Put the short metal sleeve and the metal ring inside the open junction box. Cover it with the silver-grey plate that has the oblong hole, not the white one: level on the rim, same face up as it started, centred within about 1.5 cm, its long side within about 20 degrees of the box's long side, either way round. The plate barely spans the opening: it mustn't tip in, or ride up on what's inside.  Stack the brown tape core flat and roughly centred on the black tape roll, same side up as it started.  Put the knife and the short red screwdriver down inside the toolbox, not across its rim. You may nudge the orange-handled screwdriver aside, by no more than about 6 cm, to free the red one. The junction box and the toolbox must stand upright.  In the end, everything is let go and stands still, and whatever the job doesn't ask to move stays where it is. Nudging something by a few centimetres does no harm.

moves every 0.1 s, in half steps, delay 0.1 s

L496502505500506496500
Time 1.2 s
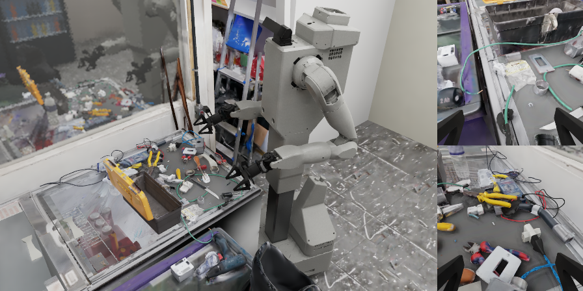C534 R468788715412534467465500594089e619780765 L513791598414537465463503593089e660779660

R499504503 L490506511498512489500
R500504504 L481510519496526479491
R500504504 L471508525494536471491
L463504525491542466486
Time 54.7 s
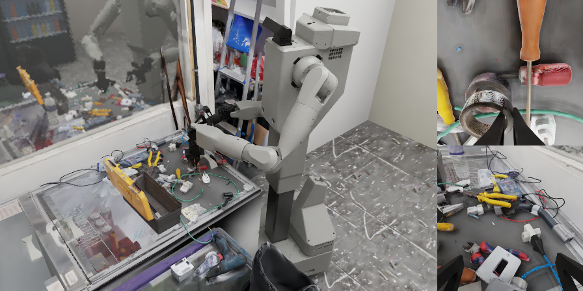C534 R468788715412534467465500594089e619780765 L468814661500600499599500517009e559761603

L500518500
L503518505
L502516503
L502516503
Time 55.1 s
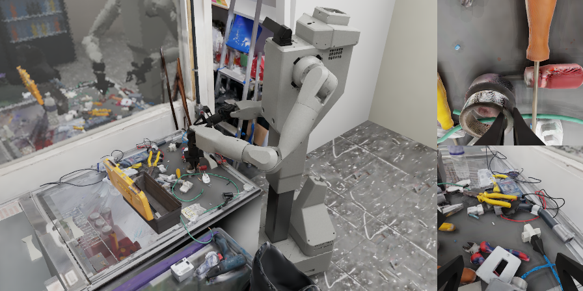C534 R468788715412534467465500594089e619780765 L467817661500600499598500517009e559761603

L502514503
L501510502502500499521
L502506503502500499521
L501504502500500500515e495494496
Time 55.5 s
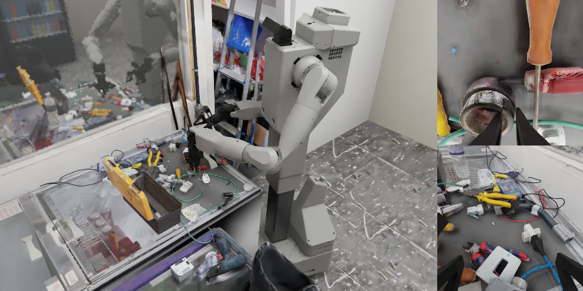C534 R468788715412534467465500594089e619780765 L467819661500600499598500517020e559762604

Le495494496
hold
hold
L499482494
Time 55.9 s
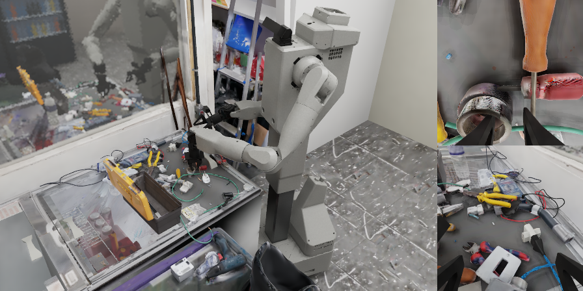C534 R468788715412534467465500594089e619780765 L468820662500600500599499517028e559762604

L499466491
L499432494502518499500
L498406497503534498500
L504424502508548498500
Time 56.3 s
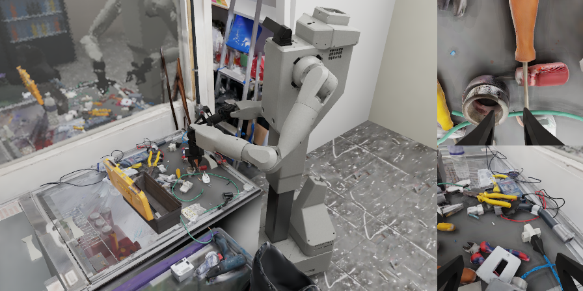C534 R468788715412534467465500594089e619780765 L469812662503600501600497509028e557759601

L508454509510556497500e476452461
L522486513510558494505e480456463
L530498510508560493505
L520494509509558495506
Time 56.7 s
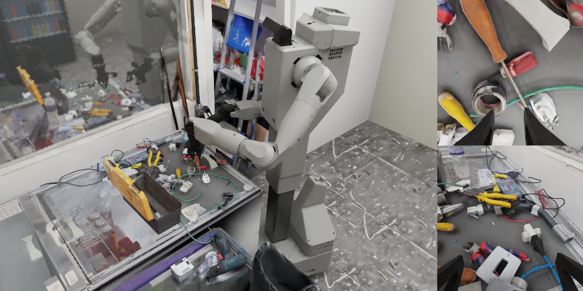C534 R468788715412534467465500594089e619780765 L471804665508599506595494469030e553751595

L523498514510558494500e481466481
L524500516510558494505e476458480
L519498512509558495500
L515496510510556497500
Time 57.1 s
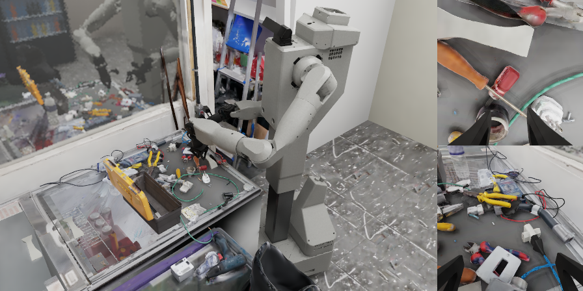C534 R468788715412534467465500594089e619780765 L477805668517598509573494432036e550746592

L521502515510558494500e474464492
L525510515509556492505e471458492
L519510512507552496505
L505506509506540499500
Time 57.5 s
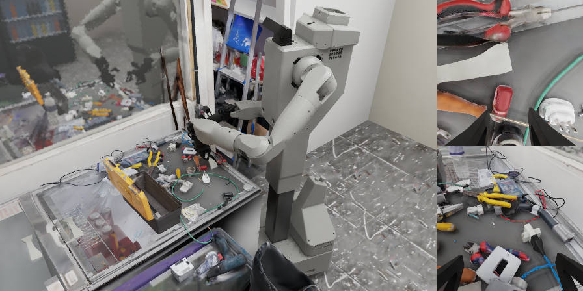C534 R468788715412534467465500594089e619780765 L483806669524597507540496409039e546740591

L513514513507534496500e476472503
L513530511504520495500e479474501
L503532501501510497500
L489520497
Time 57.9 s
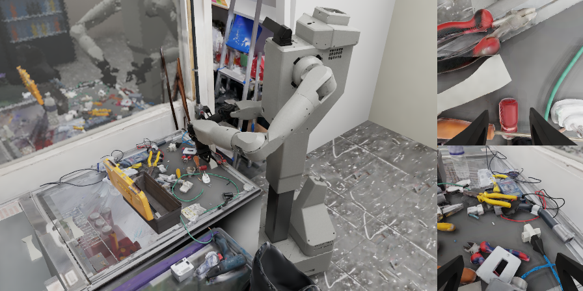C534 R468788715412534467465500594089e619780765 L485810671528596505521499402040e543737591

L500522500
L504516502
L505514504
L504510502
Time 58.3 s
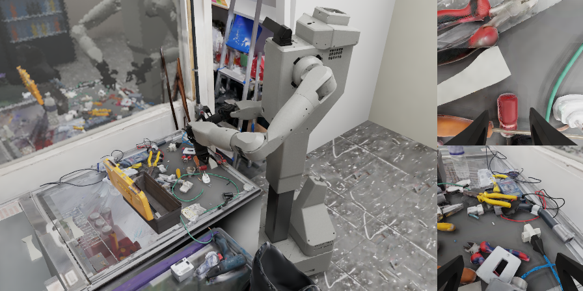C534 R468788715412534467465500594089e619780765 L483813670527596505521500402040e543737592

L504506502
L504504502
L504504502
L504504502
L503502501
L503502501
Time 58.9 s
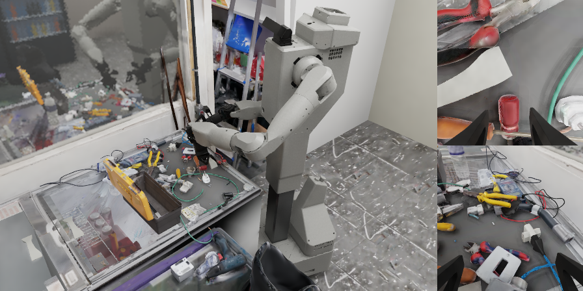C534 R468788715412534467465500594089e619780765 L483813671527596506521500402040e543738593

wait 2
L500518500
L498532501
L501540502
L504526502
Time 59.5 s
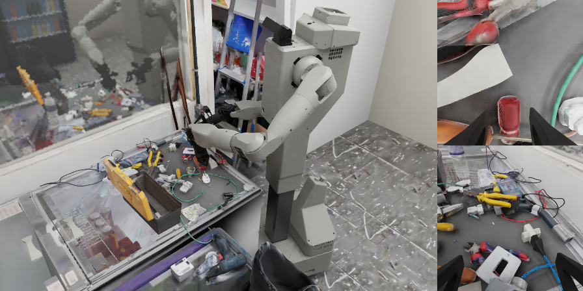C534 R468788715412534467465500594089e619780765 L483817671527596506521500402040e543739594

L501518502
L497516499
L497516499
L500516500
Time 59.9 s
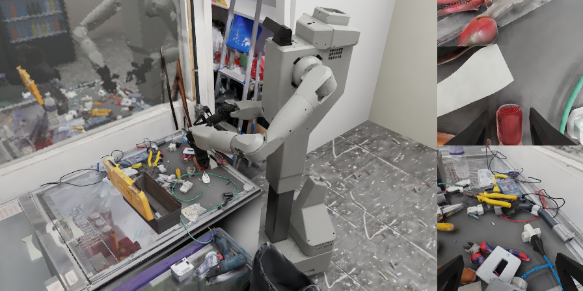C534 R468788715412534467465500594089e619780765 L483821671527596506521500402040e544741595

L503518501
L500516500
L499516498
L500508500498500501480e508514505
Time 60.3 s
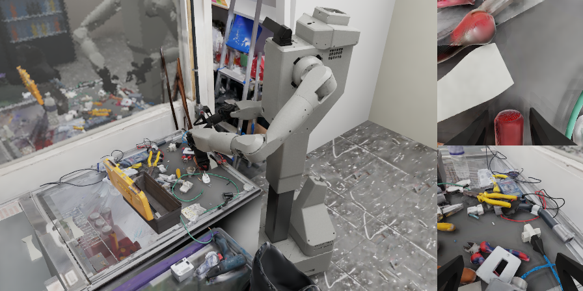C534 R468788715412534467465500594089e619780765 L483824671527596506521500402040e544742596

L500504500498500501480e508512502
L504504502500498500489
L500500500500500500494
L500500500500500500494
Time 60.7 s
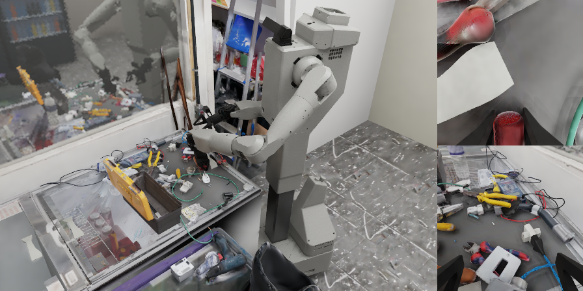C534 R468788715412534467465500594089e619780765 L483825671527596505521499402026e544744597

L500500500500500500494
L500500500500500500504
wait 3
L503496501503500493500
L504492500505500485500
L506482499506500468500
L505472497509500457500
L505466497510498454500
